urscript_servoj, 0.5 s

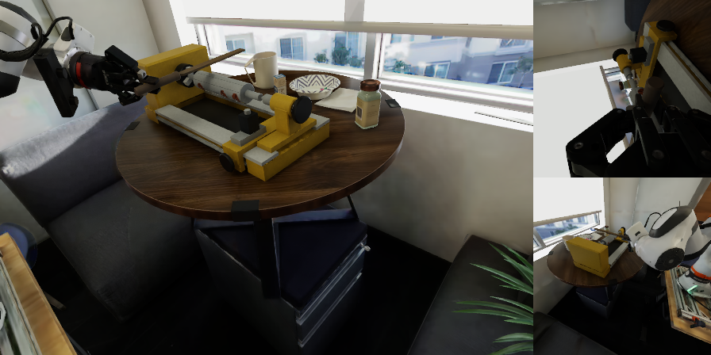R joints 23 0 11 -141 -80 98 59, 498 39 167, 50 -83 -25, 1 29 -96, 20. Camera 218 -588 370, 54 59 -60, 67 -73 -11
servoj([0.4026, 0.0021, 0.1956, -2.4542, -1.3916, 1.7166, 1.0370])
rq_move(198)

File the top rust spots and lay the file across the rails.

servoj([0.4952, -0.2496, 0.2808, -2.7208, -1.2211, 1.6598, 1.0684])
rq_move(255)
